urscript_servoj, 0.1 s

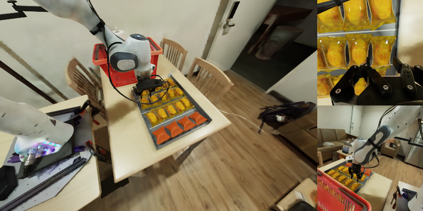R joints 17 21 -15 -131 12 150 -89, 519 9 97, -3 1 -100, -99 13 3, 59. Camera 385 -421 575, 29 53 -80, 88 -48 -1
servoj([0.2887, 0.3626, -0.2580, -2.2941, 0.2095, 2.6117, -1.5601])
rq_move(83)

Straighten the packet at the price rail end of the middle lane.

servoj([0.3246, 0.3044, -0.2671, -2.3773, 0.1933, 2.6669, -1.5177])
rq_move(84)
